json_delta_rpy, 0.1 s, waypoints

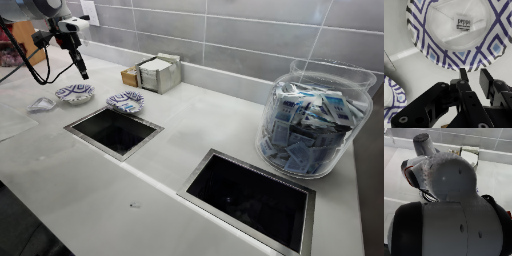R 599 222 89, 9 -3 -100, 32 95 0, 23. Camera 233 -568 395, 66 45 -60, 57 -82 2

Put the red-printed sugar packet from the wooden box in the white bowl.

{"arm": {"position": {"x": 60.8, "y": -14.3, "z": 4.0}, "rotation": {"roll": 0.5, "pitch": 0.4, "yaw": 0.6}}}
